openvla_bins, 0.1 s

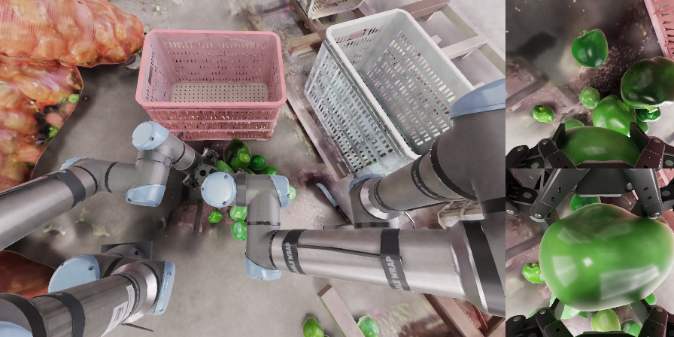R -79 71 747, -2 9 100, 57 -82 8, 87. L -154 25 761, 30 33 89, 56 -82 11, 88. Camera 905, 6 -31 -95

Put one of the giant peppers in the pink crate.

127 120 124 124 125 124 254 126 121 124 124 125 124 255
